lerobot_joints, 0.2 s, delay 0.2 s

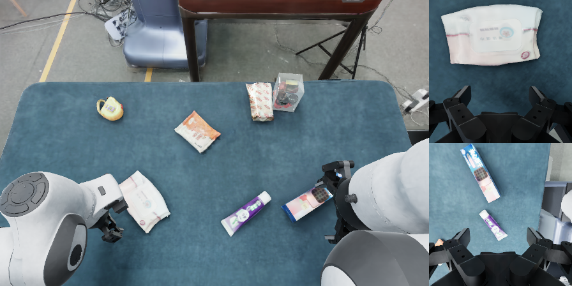R joints 0 -41 -1 -152 0 113 44, 338 -249 314, 3 2 -100, -100 0 -3, 85. L joints 6 -6 -9 -162 -3 156 12, 365 238 85, 0 0 -100, -84 -55 0, 85. Camera 288 -40 770, 39 -1 -92, -3 -100 0
{"right_j1.pos": 0.5, "right_j2.pos": -41.1, "right_j3.pos": -1.0, "right_j4.pos": -152.3, "right_j5.pos": 0.5, "right_j6.pos": 113.0, "right_j7.pos": 44.2, "right_grip.pos": 100, "left_j1.pos": 6.4, "left_j2.pos": -6.4, "left_j3.pos": -8.8, "left_j4.pos": -162.4, "left_j5.pos": -3.1, "left_j6.pos": 156.0, "left_j7.pos": 12.4, "left_grip.pos": 100}

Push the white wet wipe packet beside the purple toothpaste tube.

{"right_j1.pos": 0.5, "right_j2.pos": -41.1, "right_j3.pos": -1.0, "right_j4.pos": -152.3, "right_j5.pos": 0.5, "right_j6.pos": 113.0, "right_j7.pos": 44.2, "right_grip.pos": 100, "left_j1.pos": 7.1, "left_j2.pos": -1.6, "left_j3.pos": -9.2, "left_j4.pos": -162.2, "left_j5.pos": -1.2, "left_j6.pos": 160.8, "left_j7.pos": 7.6, "left_grip.pos": 100}
